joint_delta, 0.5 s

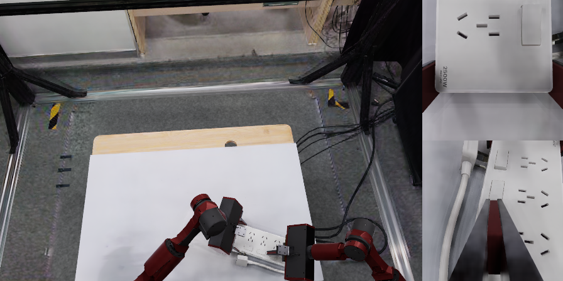R joints 109 -58 -115 -121 65 85 -32, 242 -173 46, 14 63 -77, 98 -22 0, 0. L joints -97 -119 144 -94 -10 106 50, 308 -73 24, -15 -40 -90, -93 37 -1, 85. Camera 70 26 1203, 46 -2 -89, -7 -100 -1

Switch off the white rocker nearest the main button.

R501499502501502503500500 L500500500500500500500493
